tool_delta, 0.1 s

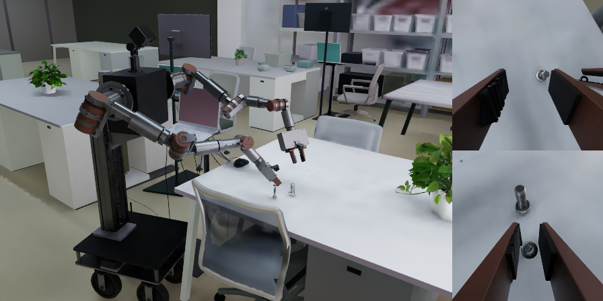R 242 783 1718, 64 76 12, 18 0 -98, 19. L 352 702 1792, 24 87 -44, -88 0 -48, 44. Camera 875, 0 34 94, 100 0 0

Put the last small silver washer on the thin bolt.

R500497501500500500497 L500500500500500500499
